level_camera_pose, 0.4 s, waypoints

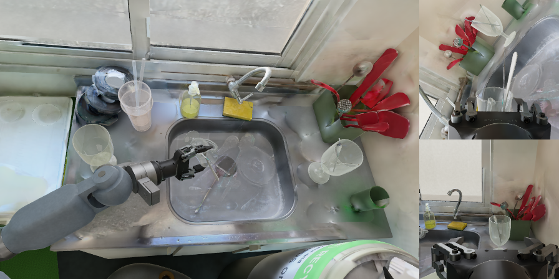R 537 590 19, -12 27 96, 99 -1 12, 103. L 139 784 321, 87 25 43, 4 83 -56, 58. Camera 863, 16 89 43, 98 -18 0
R634647255488527596599499512103 L535696330587525543504583444058

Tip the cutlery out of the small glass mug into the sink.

L537699332586525544500587450040
